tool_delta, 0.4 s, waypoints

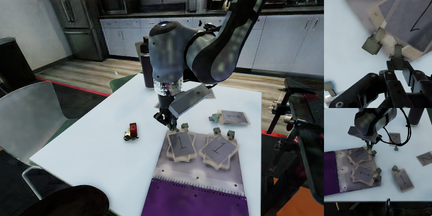R 7 415 435, 3 100 8, -78 8 -63, 20. Camera 467, -5 61 79, 100 7 0

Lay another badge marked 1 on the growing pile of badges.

R502488469499499489480
